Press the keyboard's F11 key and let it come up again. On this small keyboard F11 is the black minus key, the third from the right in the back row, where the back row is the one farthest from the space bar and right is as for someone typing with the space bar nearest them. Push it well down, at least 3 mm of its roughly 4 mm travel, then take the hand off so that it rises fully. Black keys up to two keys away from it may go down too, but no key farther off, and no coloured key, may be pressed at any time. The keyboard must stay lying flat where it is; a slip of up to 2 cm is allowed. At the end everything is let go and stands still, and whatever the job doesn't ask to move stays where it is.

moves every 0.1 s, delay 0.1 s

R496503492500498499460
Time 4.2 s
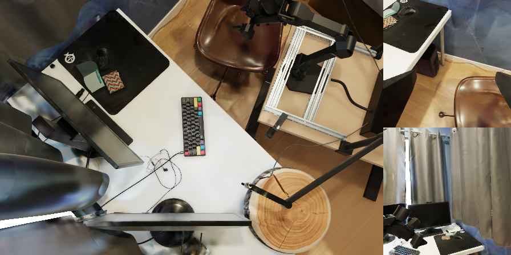C579 R545776425427561530537500593086

R492506484500497498460
R486512471500493496460
R482515464500492495460
R477519454500490494472
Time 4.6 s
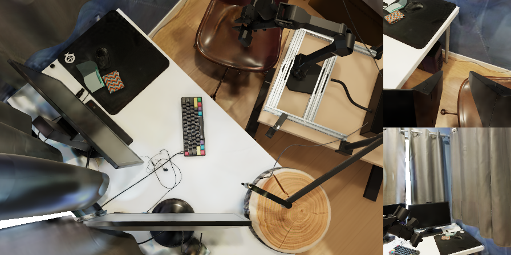C579 R540780414427565523529498596016

R474521447500488493484
R473523446500488493500
R472523446499488493500
R472524447499488493500
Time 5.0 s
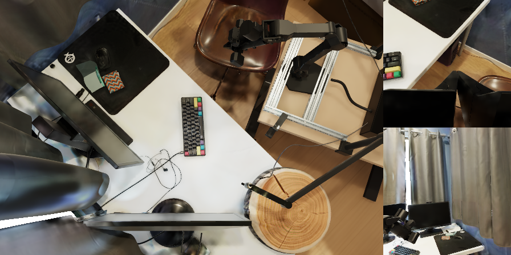C579 R530789393432572512513496599000

R471525448500488493500
R471527449500488493500
R471527450500488493500
R470530451500487493500
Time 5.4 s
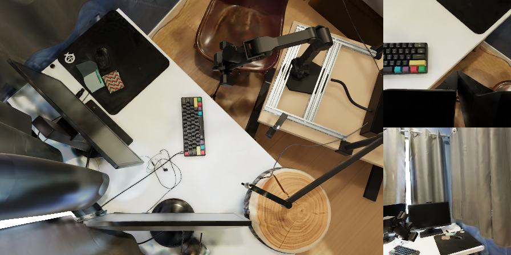C579 R519800372438579501496495600000

R469531452499487493500
R469534455500487492500
R468536457500488493500
R471536465500489494500
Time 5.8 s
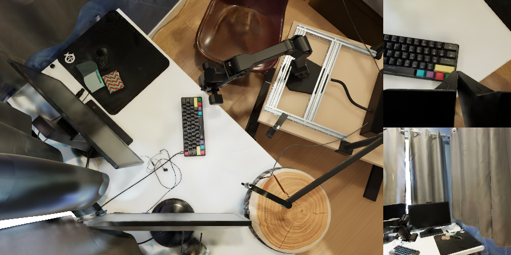C579 R507814354448585490478498598000

R474534473500490494500
R480527483500492495500
R485522489500494497500
R492512495499497498500
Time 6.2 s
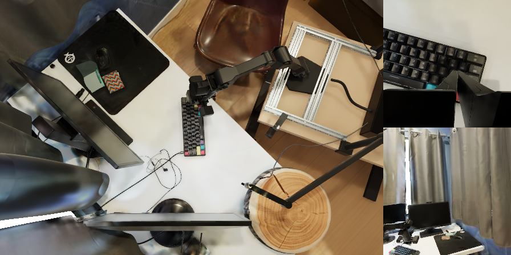C579 R499827346455588485468500595000

R497504498
hold
hold
hold
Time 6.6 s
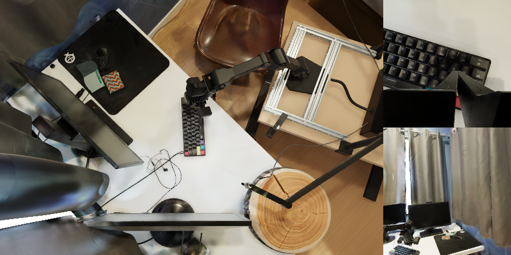C579 R498828346456588484467500594000

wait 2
R494503498
R487505495
R481510493
R478515491
R483519493
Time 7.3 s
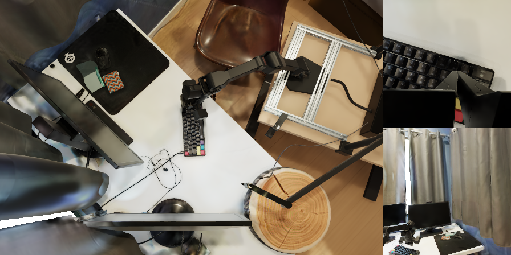C579 R491832343456588484466500594000

R490520495
R496518498
R498515500
R500512500
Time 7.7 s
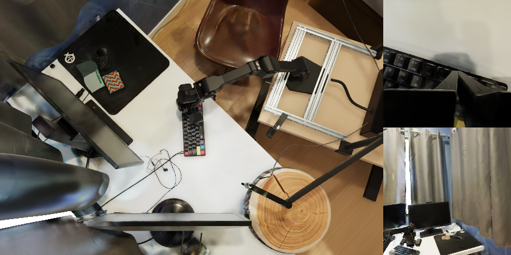C579 R489839342456588484466501594000

R500510500
R500509501
R501510501
R501506501
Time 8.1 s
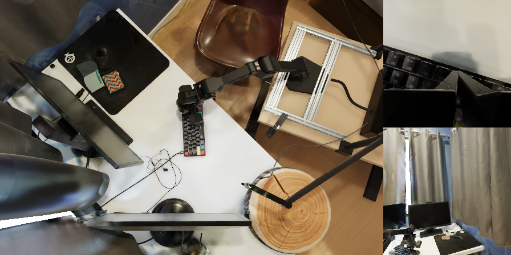C579 R489842342456588484466501594000

R501504500
R501504500
R501504500
R501503500
R501504500
R500503501
R500502501
R501502499
hold
R501502499
hold
R501502500
R501502500
R501503500
R500502500
R500492500
R501482500
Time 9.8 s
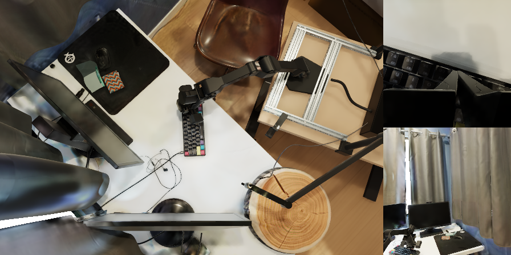C579 R489842342456588484466501594000

R504469501
R506460502
R513455504500500502540
R520454506500500501540
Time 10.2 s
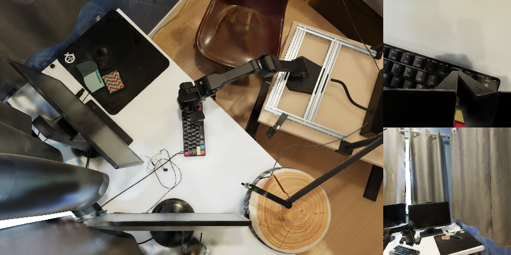C579 R492829343457589484466501594008

R526459508500500501540
R529464510500500501540
R525475508500500501538
R520481507500500501527
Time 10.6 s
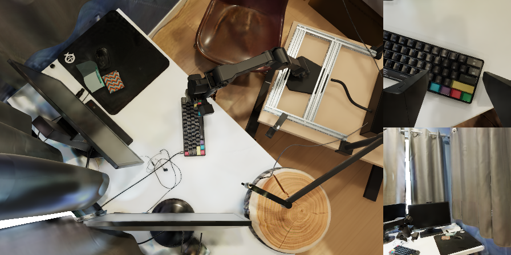C579 R502815346456588484467500594080

R511489503499500500505
R504495501
R500496500
R500497499
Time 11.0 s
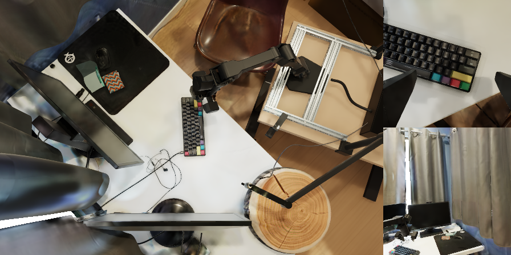C579 R504813347457589484467500594086

R499496499
R500496499
hold
hold
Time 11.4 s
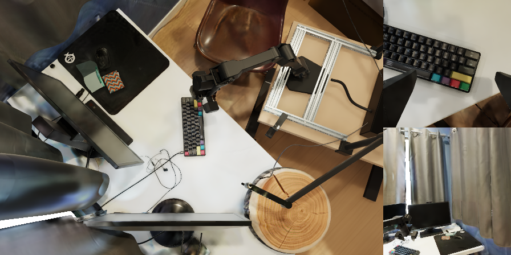C579 R504813347456588484467500594086

hold
hold
hold
hold
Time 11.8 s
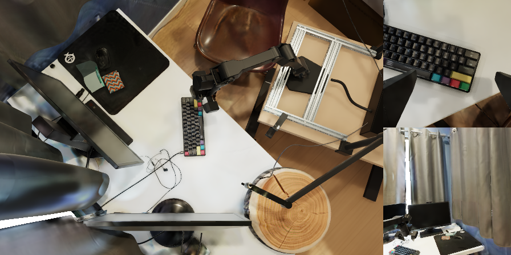C579 R504812347456588484467500594086

hold
hold
hold
hold
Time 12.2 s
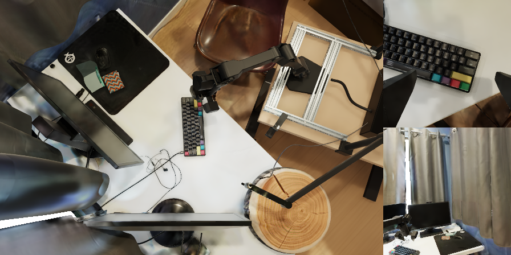C579 R504812347456588484467500594086

hold
hold
hold
hold
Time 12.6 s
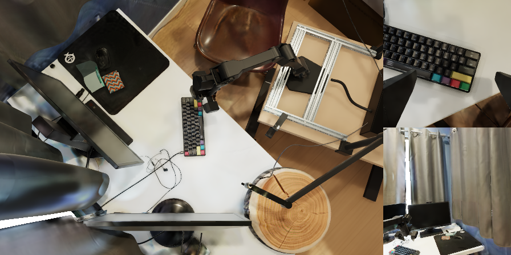C579 R504812347456588484467500594086

done
